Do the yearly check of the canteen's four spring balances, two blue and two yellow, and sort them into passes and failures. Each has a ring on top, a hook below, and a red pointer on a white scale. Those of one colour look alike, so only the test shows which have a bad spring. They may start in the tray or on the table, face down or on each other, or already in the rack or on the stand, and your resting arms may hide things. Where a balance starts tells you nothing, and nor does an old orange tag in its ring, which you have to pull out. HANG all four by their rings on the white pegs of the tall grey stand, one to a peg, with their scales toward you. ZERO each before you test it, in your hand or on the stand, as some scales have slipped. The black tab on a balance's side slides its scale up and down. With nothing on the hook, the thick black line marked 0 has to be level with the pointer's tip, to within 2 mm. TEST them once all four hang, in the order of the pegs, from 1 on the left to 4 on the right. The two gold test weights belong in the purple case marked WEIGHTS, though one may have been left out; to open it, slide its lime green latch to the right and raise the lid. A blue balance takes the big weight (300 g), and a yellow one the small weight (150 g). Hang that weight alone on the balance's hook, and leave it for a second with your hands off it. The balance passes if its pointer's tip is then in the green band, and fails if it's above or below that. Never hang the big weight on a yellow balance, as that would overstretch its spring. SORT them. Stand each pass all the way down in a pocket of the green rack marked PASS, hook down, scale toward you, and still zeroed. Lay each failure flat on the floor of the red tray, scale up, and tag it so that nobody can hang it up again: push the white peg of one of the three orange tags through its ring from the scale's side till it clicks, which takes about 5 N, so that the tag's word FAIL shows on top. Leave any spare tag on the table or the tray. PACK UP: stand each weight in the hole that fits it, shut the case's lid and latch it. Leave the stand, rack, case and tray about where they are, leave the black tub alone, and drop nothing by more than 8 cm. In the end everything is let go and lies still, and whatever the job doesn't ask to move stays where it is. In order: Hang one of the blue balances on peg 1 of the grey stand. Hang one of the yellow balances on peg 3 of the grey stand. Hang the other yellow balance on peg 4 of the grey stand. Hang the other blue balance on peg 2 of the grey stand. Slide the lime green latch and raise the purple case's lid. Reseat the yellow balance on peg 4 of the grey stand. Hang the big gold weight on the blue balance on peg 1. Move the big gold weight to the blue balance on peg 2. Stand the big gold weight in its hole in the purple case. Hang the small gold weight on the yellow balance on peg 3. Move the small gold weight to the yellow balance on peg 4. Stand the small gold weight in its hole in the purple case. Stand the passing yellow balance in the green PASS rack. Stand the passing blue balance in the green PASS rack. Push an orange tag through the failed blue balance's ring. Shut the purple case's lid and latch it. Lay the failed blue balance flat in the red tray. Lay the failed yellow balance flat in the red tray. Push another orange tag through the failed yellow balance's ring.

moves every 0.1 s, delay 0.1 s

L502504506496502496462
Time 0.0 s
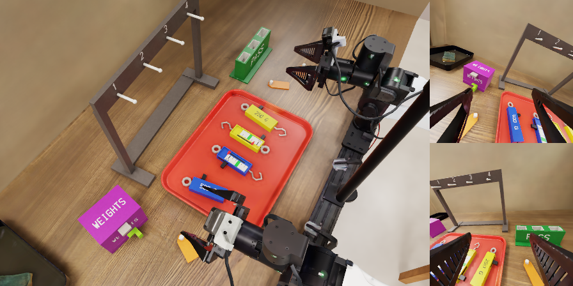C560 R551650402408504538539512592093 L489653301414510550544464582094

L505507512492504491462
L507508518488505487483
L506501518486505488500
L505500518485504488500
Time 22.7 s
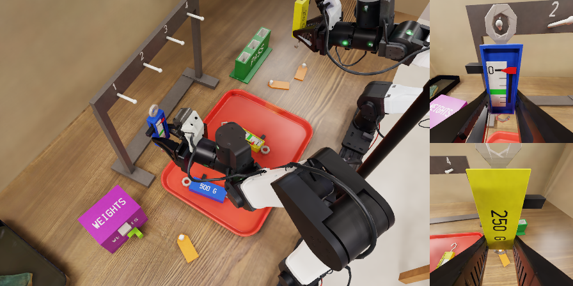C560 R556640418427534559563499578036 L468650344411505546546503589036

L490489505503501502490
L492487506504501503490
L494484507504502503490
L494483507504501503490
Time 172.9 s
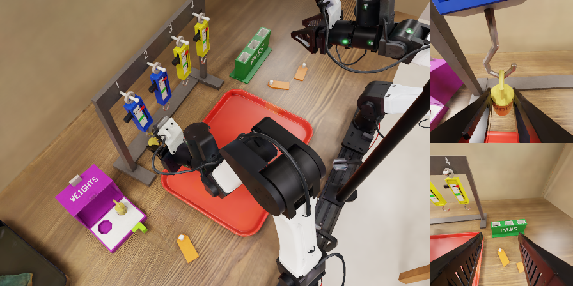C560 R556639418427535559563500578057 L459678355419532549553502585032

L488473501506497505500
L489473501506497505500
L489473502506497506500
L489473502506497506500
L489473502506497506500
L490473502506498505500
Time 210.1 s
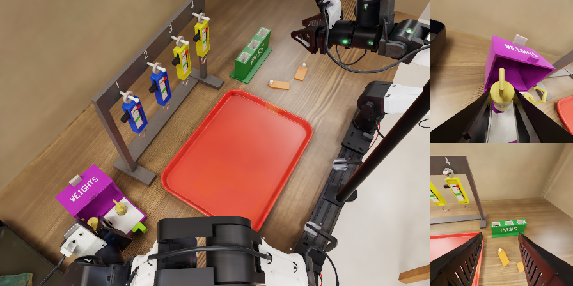C560 R556639418427535559563500578057 L429685304450537578569463562032

L500504500
L500508500
L500511500
L500512500
L500507500
L500503500
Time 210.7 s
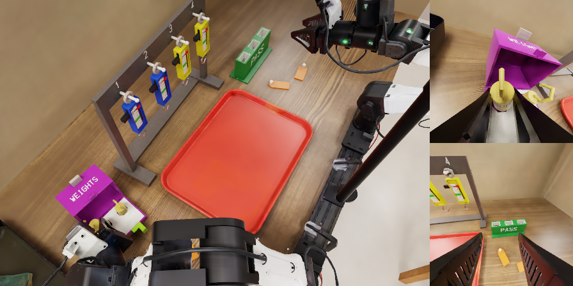C560 R556639418427535559563500578057 L429688304450538578569463562032

hold
L500500501498503505500
L500501501496504509500
L501502502493507513500
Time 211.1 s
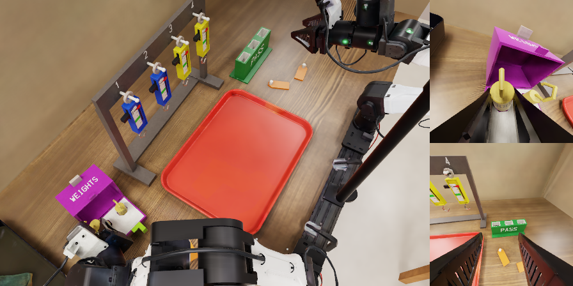C560 R556639418427535559563500578057 L429688304450537578571466562032

L503503502490508516500
L503504502488508518500
L503505502487508519500
L503508502488507517500
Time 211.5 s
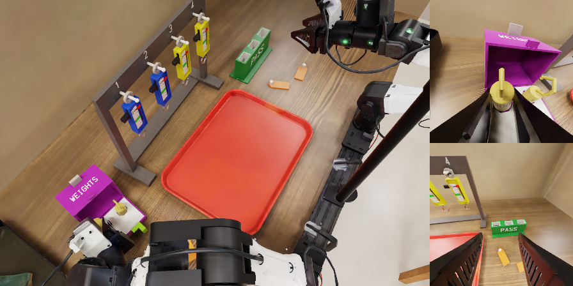C560 R556639418427535559563500578057 L429689305451536579580483557032

L504510502490505514500
L504509501493503509500
L505509500495501504500
L504509500496499502500
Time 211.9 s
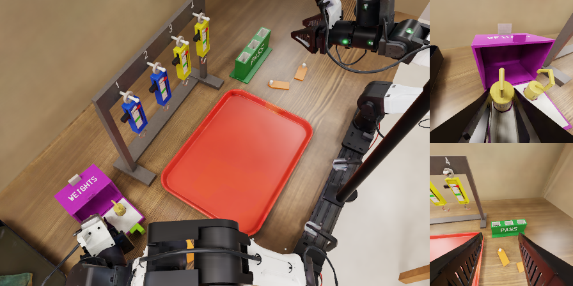C560 R556639418427535559563500578057 L429689305451535580584496553032

L504508500497499500500
L504509500497499499500
L504508500497498499500
L504508500498498499500
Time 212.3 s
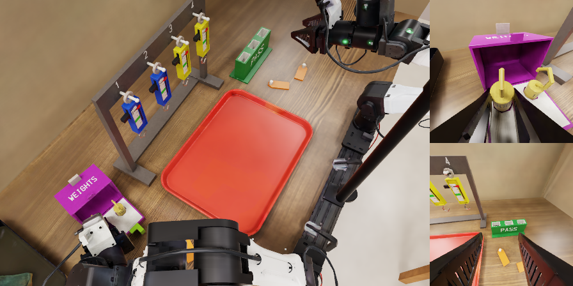C560 R556639418427535559563500578057 L429689306451535580585498553032

L503506500
L503504500
L503504500
L503503500
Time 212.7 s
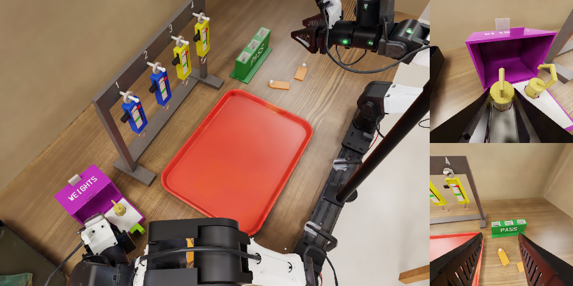C560 R556639418427535559563500578057 L430690306449536578584500554032

L503502500
L503502500
L503502500
L502502500
L502502500
L502502500
L502502500
L502502500
L502502500
L502502500
L502502500501500499520
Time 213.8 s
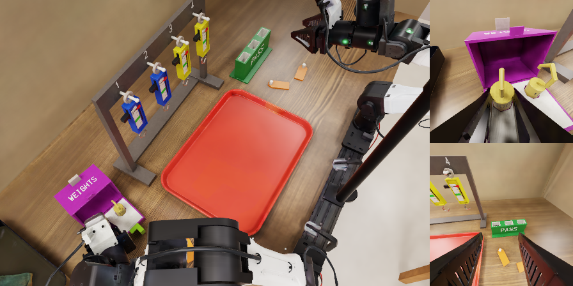C560 R556639418427535559563500578057 L430690306449536578584500554032

L502502500501500499520
L500500501500501500510
L497497501
L497496501
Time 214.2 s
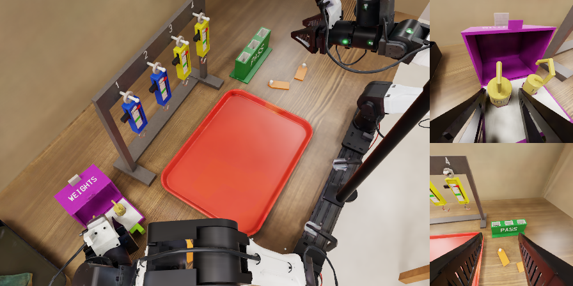C560 R556639418427535559563500578057 L431692305450537579584497554051

L496496501
L500485487500499503500
L503473474500498504500
L515467476500497505495
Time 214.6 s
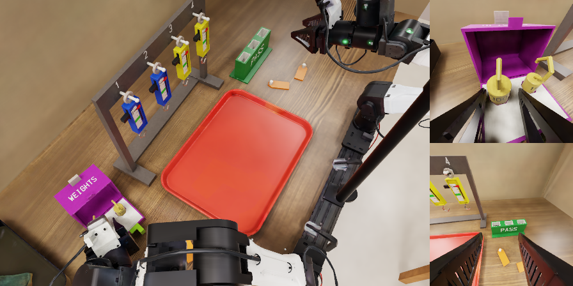C560 R556639418427535559563500578057 L432692303450537578583495555051

L527465488500498507495
L524475500500500506500
L522487508500500504500
L521493511500499503500
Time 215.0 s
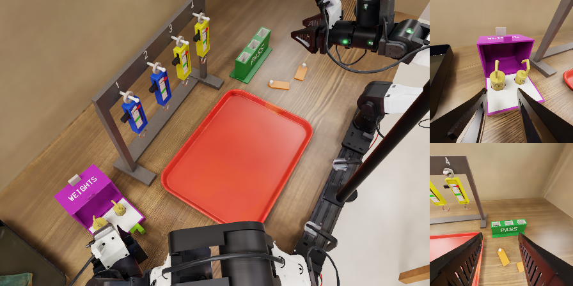C560 R556639418427535559563500578057 L439685298446535577582499558047

L522495512
L517495511499498501500
L512495509499497501500
L509494507498496501500
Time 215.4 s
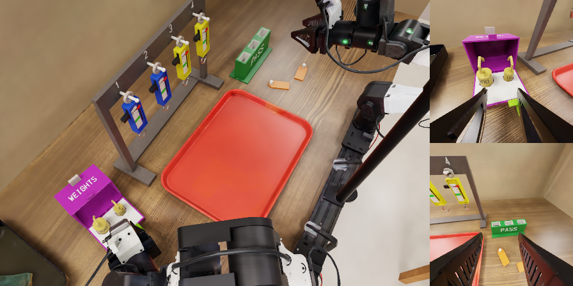C560 R556639418427535559563500578057 L445686301447534577582498557047

L505495507499497501500
L501495508499497502500
L499496508499497502500
L500499509499497500500
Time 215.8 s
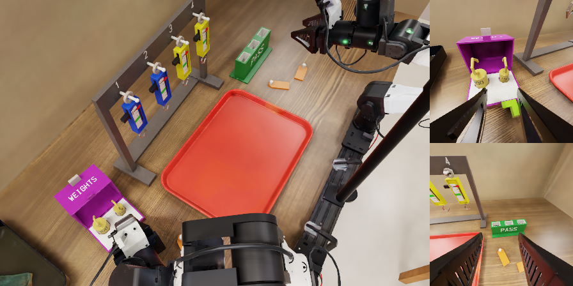C560 R556639418427535559563500578057 L447685304445533577581500558047

L500502508499497499500
L500502505499497499500
L501503503499498499500
L502503501
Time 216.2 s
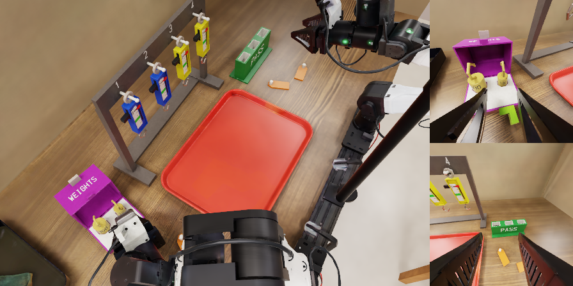C560 R556639418427535559563500578057 L446685305445533576581500559047

L502503502
L502503502
L502503502
L501502501
hold
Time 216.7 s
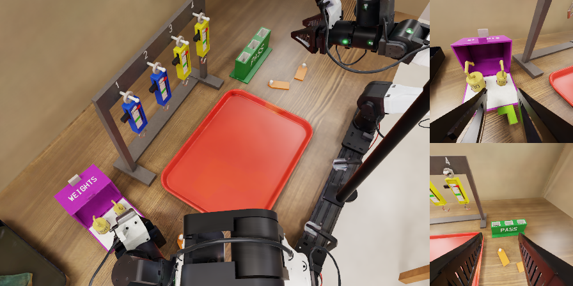C560 R556639418427535559563500578057 L447685306444534576581500559047

hold
hold
hold
hold
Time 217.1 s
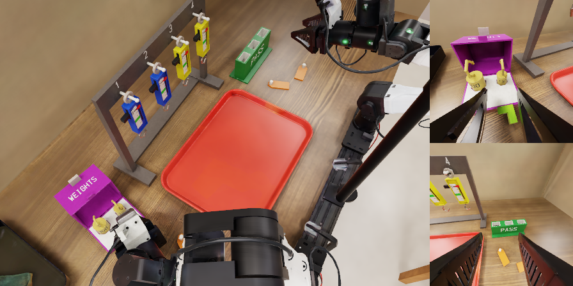C560 R556639418427535559563500578057 L447686306444535575580500560047

L494502509499495500500
L488505517499490500500
L483512521499489497500
L481520517499489494500
L478515510499491496500
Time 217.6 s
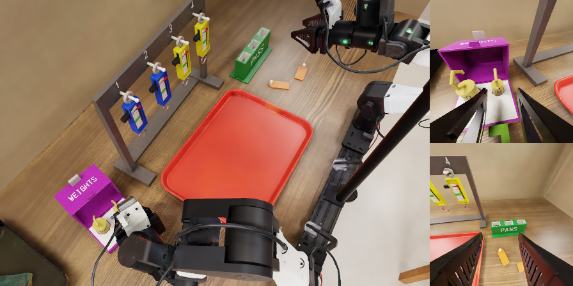C560 R556639418427535559563500578057 L445689314440536571577500564047

L476505507500493500500
L482500502500495502500
L487499500500497501500
L491499499
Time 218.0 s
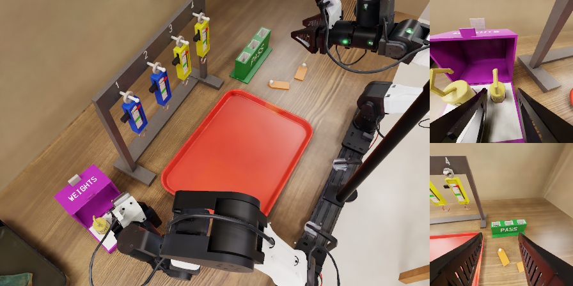C560 R556639418427535559563500578057 L441690316437537568574500568047

L491498500
L492499500
L493499500
L495500500
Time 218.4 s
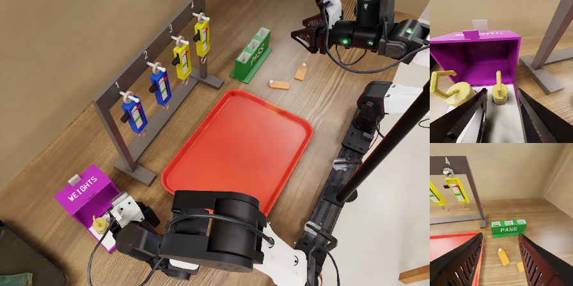C560 R556639418427535559563500578057 L440690316436536568573501568047

L498501500
L498500500500500500495
L499500500500500500495
L500500500500500500494
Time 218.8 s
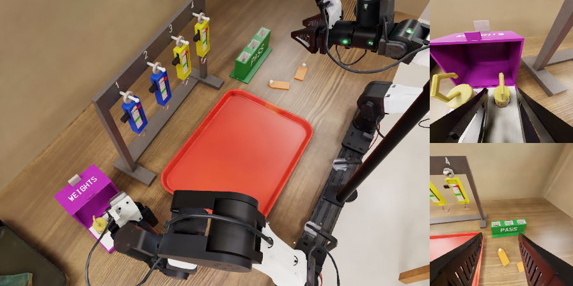C560 R556639418427535559563500578057 L439690316436536568573501569044

L500500500500500500494
L500500500500500500494
L500500500500500500494
L500501500500500500494
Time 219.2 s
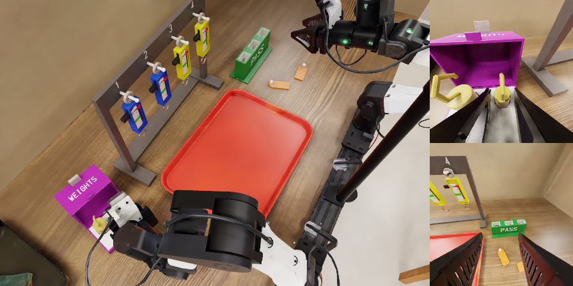C560 R556639418427535559563500578057 L439690316436536568573501569035

L500500500500500500494
L500500500500500500494
L500500500500500500494
L500500500500500500494
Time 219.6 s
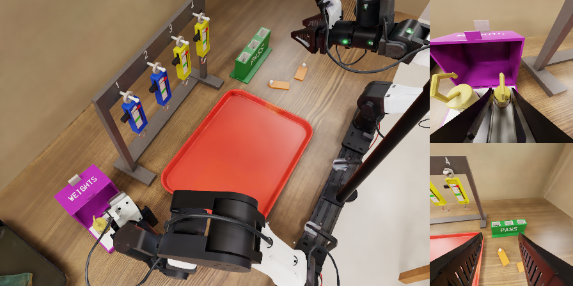C560 R556639418427535559563500578057 L439690316436536568573500569027

L500500500500500500494
L500500500500500500494
L500500500500500500495
L500500500500500500495
